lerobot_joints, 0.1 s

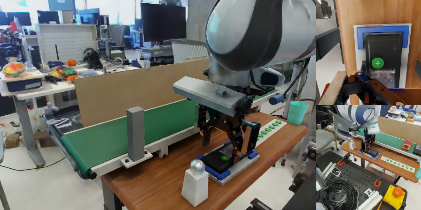R joints 30 27 -18 -137 23 161 81, 487 72 23, 1 0 -100, 100 2 1, 76. Camera 251 422 295, 75 -55 -37, -59 -81 2
{"j1.pos": 30.2, "j2.pos": 26.9, "j3.pos": -18.2, "j4.pos": -136.7, "j5.pos": 22.8, "j6.pos": 160.8, "j7.pos": 81.0, "grip.pos": 87}

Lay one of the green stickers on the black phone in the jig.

{"j1.pos": 30.4, "j2.pos": 24.4, "j3.pos": -19.5, "j4.pos": -138.5, "j5.pos": 21.7, "j6.pos": 159.8, "j7.pos": 80.4, "grip.pos": 87}
